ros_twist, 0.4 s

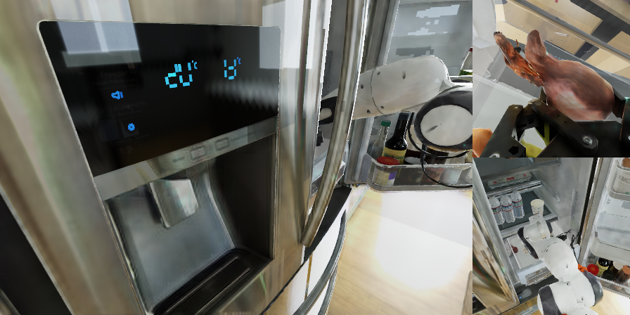R 589 -134 35, -57 -11 -81, -45 87 19, 75. Camera 272 547 497, 67 -61 -43, -69 -72 -5

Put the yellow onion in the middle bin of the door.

twist: {linear: {x: 0.052, y: 0.029, z: 0.049}, angular: {x: 0.07, y: -0.23, z: 0.04}}
gripper: {position: 0.034}
